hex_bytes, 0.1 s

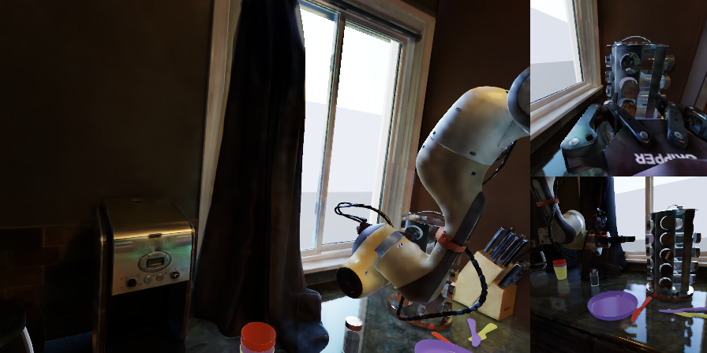R 452 285 827, 71 3 70, 70 1 -71, 67. Camera 525, 1 10 100, 100 -8 0

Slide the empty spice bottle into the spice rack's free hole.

done
